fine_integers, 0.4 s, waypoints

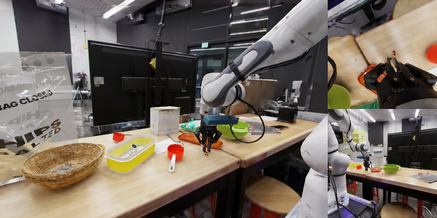R 396 21 19, -1 0 -100, 43 90 0, 19. Camera -25 579 323, 80 -58 -18, -58 -81 3
39581,2148,1874,-6954,-30564,17,1920

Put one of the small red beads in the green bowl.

39418,2264,1074,-6915,-30695,69,1964
